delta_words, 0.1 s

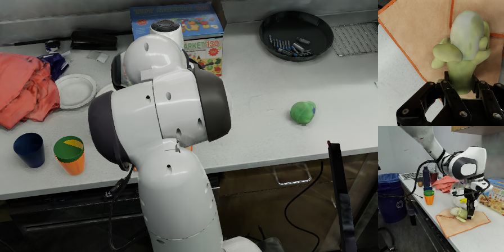R -56 988 859, 0 100 0, -82 0 58, 39. Camera 1015, 0 76 65, 100 0 0

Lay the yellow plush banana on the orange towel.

R up 1 near 1 tipaway 0 close 32
